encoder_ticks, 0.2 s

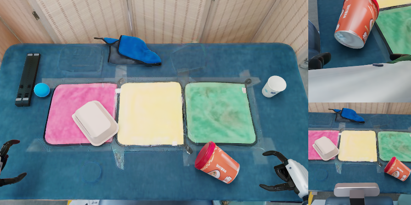R joints 5 -67 -2 -91 -83 68 27, 286 -374 99, 24 77 -59, 95 -30 1, 96, tips -6 75 142, -13 159 145, -20 83 87, -35 85 76, -54 85 73. L joints -5 -66 -1 -89 87 89 3, 325 418 186, 47 -45 -76, 87 11 48, 94, tips 5 73 143, 15 156 148, 23 82 86, 33 89 71, 50 88 64. Camera 212 -13 850, 41 1 -91, -2 -100 -2
2105,1287,2025,1009,1105,2820,2355,96,-6,75,142,-13,159,145,-20,83,87,-35,85,76,-54,85,73,1987,1302,2031,1035,3033,3063,2078,94,5,73,143,15,156,148,23,82,86,33,89,71,50,88,64

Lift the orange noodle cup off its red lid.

2132,1281,2006,996,1157,2710,2495,96,-6,75,142,-13,159,145,-20,83,87,-35,85,75,-54,85,73,1987,1302,2031,1035,3033,3063,2078,94,5,73,143,15,156,148,23,82,86,33,89,71,50,88,64
